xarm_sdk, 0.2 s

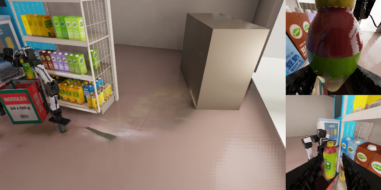R 135 -118 578, 44 90 3, 90 -44 0, 49. L 170 -13 468, 6 -97 -25, -100 -7 2, 68. Camera -907 -1571 1074, 80 27 -53, 32 -95 0
right.set_servo_cartesian([135.0, -118.2, 578.1, -0.6, -88.2, -115.7])
right.set_gripper_position(443)
left.set_servo_cartesian([169.6, -13.1, 468.4, 176.2, -75.4, -82.3])
left.set_gripper_position(612)

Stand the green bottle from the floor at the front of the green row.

right.set_servo_cartesian([135.3, -118.3, 578.1, -0.6, -88.2, -115.8])
right.set_gripper_position(444)
left.set_servo_cartesian([167.2, -46.1, 478.4, 179.9, -77.9, -89.3])
left.set_gripper_position(244)
